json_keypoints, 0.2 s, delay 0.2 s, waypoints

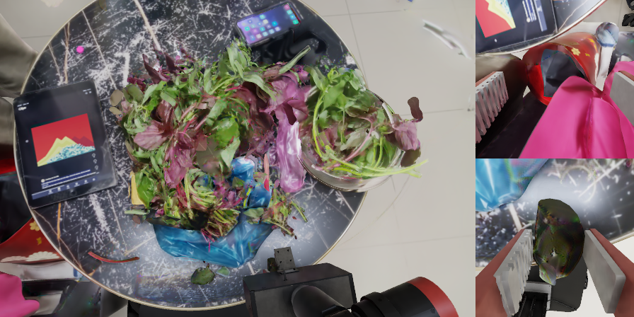R 306 -83 50, 12 4 -99, 9 -100 -3, 33. L 401 411 164, 31 0 -95, -95 -3 -31, 70. Camera 360 18 648, 26 -7 -96, -6 -100 5
{"right": {"points": [291.8, -87.3, 169.3, 303.7, -56.2, 51.0, 308.5, -109.1, 49.5]}, "left": {"points": [363.7, 411.5, 278.0, 358.0, 409.9, 150.0, 443.6, 412.4, 177.8]}}

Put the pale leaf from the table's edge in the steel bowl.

{"right": {"points": [291.6, -87.4, 172.2, 304.6, -58.6, 53.9, 309.2, -107.5, 52.7]}, "left": {"points": [363.8, 409.3, 277.2, 358.1, 407.7, 149.1, 443.7, 410.1, 177.0]}}
